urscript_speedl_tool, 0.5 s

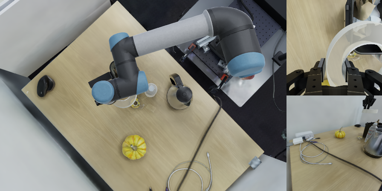R -139 1186 74, 0 100 0, 89 0 46, 28. Camera 1476, 0 100 7, 100 0 0

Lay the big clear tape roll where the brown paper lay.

speedl(in_tool([-0.096, -0.169, 0.174, 0.01, 0.00, -0.13]), a=5)
rq_move(255)
